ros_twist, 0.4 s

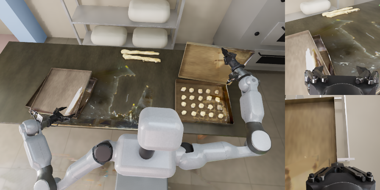R 697 -494 462, 94 33 -1, 1 0 100, 3. L 296 567 165, 70 -40 -59, -51 -86 -3, 89. Camera -137 20 1231, 49 2 -87, 6 -100 1

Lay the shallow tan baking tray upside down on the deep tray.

right_twist: {linear: {x: 0.000, y: -0.001, z: -0.026}, angular: {x: 0.00, y: 0.00, z: 0.00}}
right_gripper: {position: 0.000}
left_twist: {linear: {x: 0.000, y: 0.000, z: 0.000}, angular: {x: 0.00, y: 0.00, z: 0.00}}
left_gripper: {position: 0.089}
